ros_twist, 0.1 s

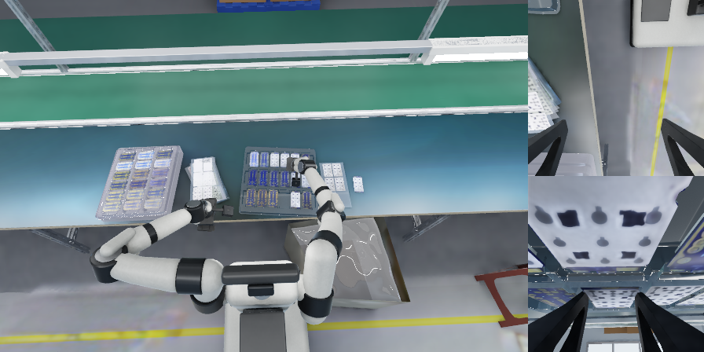R 641 -184 23, 57 -4 -82, 8 100 1, 43. L 300 215 153, -1 -2 -100, -100 1 1, 89. Camera -114 -9 1264, 48 -1 -87, -3 -100 -1

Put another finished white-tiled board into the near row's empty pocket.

right_twist: {linear: {x: -0.008, y: -0.001, z: 0.045}, angular: {x: 0.00, y: 0.00, z: 0.00}}
right_gripper: {position: 0.039}
left_twist: {linear: {x: 0.000, y: 0.000, z: 0.000}, angular: {x: 0.00, y: 0.00, z: 0.00}}
left_gripper: {position: 0.089}
